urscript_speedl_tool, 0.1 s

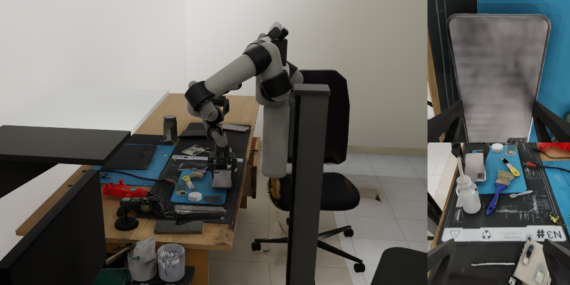R -4 652 2156, -12 50 -86, -99 0 15, 89. L 34 795 1793, 0 100 0, -100 0 4, 68. Camera 824, 0 34 94, 100 0 0

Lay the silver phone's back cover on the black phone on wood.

speedl(in_tool([0.000, 0.000, 0.000, 0.00, 0.00, 0.00]), a=5) # right
rq_move(0) # right
speedl(in_tool([0.001, -0.005, -0.001, 0.00, 0.00, 0.00]), a=5) # left
rq_move(99) # left
